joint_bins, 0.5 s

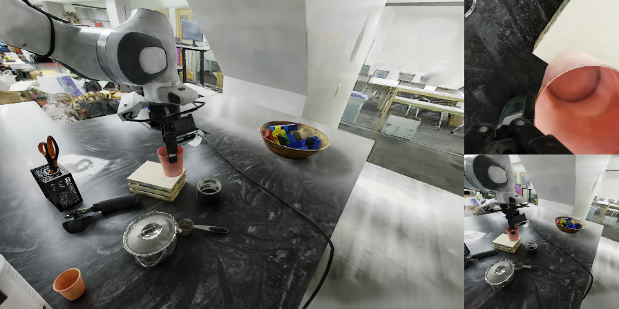R joints 6 18 3 -94 -3 114 47, 651 97 158, 3 -2 -100, 61 79 0, 74. Camera 308 -288 474, 76 39 -52, 51 -86 9

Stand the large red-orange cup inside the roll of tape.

109 156 121 165 130 119 102 98
